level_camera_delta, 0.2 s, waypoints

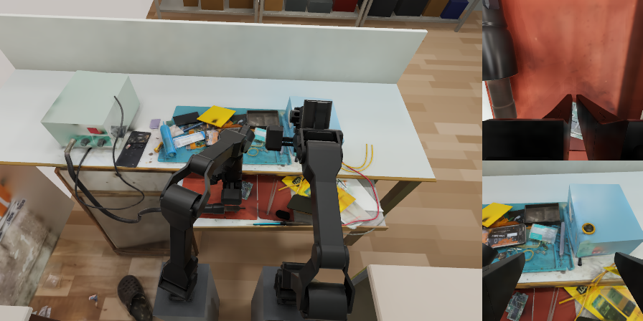R 169 595 491, 3 66 75, 100 1 -6, 86. L -11 833 454, -1 100 -4, 3 4 100, 4. Camera 864, 2 83 56, 100 -2 0

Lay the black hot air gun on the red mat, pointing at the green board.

R500500500 L485465493501500499513
